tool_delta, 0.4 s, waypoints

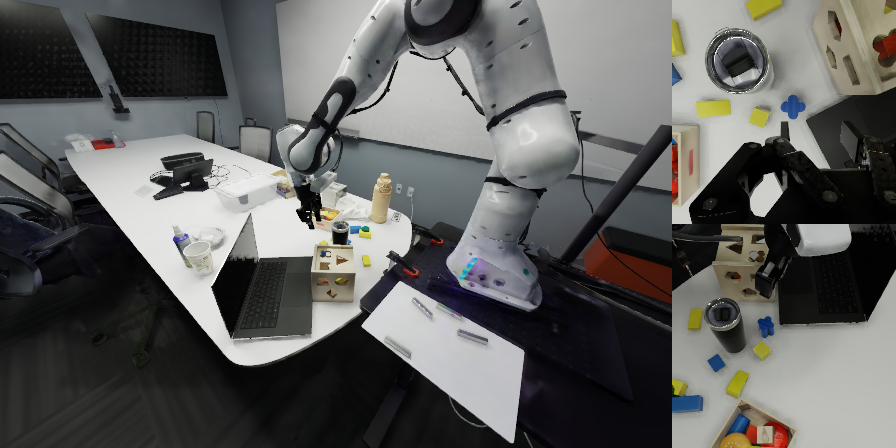R -71 446 696, 24 97 -6, -40 4 -92, 54. Camera 628, 1 54 84, 100 -2 0

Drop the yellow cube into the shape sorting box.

R470462522492498517501
